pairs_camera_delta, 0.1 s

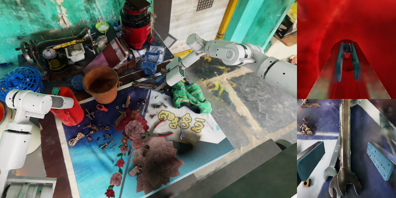R 50 -83 1053, -67 49 56, 6 -72 69, 67. L -390 13 862, 1 4 100, 99 12 -2, 11. Camera 893, 0 -51 -86

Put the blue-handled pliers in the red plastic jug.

R: position x=+0 y=+1 z=+2 rotation rx=+0.3 ry=-0.3 rz=+0.0 grip=+1 | L: position x=+0 y=+0 z=+0 grip=-11
